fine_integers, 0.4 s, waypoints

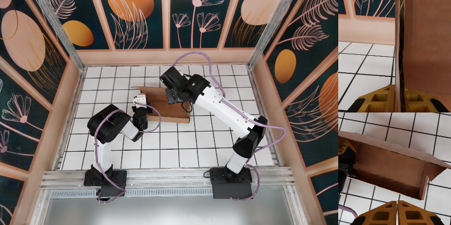R 305 -38 277, 53 11 -84, 21 -98 0, 0. L 409 134 108, 99 4 -11, 4 -100 5, 1. Camera -167 2 965, 49 -1 -87, -2 -100 0
30542,-3843,27717,-29393,-3149,-8717,0,40857,13372,10819,23290,1071,20888,144

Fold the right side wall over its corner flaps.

30653,-3918,28008,-29347,-3138,-8928,0,40751,13410,11233,23095,1206,21043,0
